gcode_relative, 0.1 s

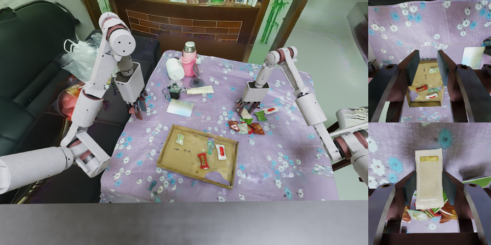R 623 -312 21, 0 0 -100, 2 -100 0, 39. L 498 145 197, 1 -1 -100, 95 -30 1, 30. Base. Head 0 57. Camera 117 1 716, 54 -2 -84, -1 -100 1

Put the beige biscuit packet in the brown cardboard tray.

T1 G91 G1 X0.1 Y0.1 Z11.6 A0.0 B0.0 C0.0 S35.1
T2 G91 G1 X0.0 Y0.0 Z0.0 A0.0 B0.0 C0.0 S30.4
